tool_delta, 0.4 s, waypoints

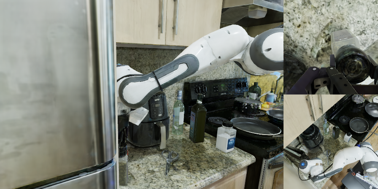R -86 378 634, 1 100 0, -28 0 -96, 54. Camera 522, 0 21 98, 100 -1 0

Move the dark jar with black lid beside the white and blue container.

R503499499500500501460
